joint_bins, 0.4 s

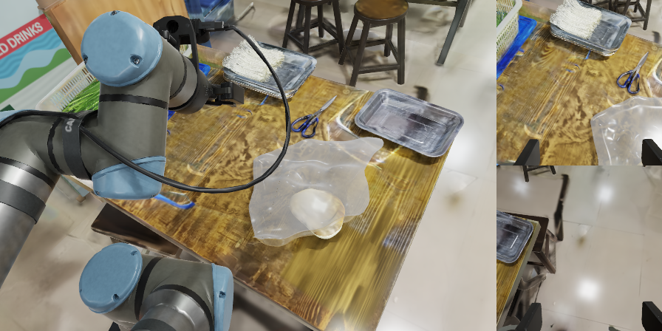R joints -73 -54 -110 -79 83 15, 374 -430 437, 49 0 -87, 1 -100 0, 88. L joints -83 -41 -134 -59 93 -4, 324 287 334, 60 10 -79, 19 -98 1, 88. Camera -101 0 768, 54 31 -79, 31 -94 -15

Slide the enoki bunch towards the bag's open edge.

128 128 128 128 128 128 255 104 123 123 138 145 104 255
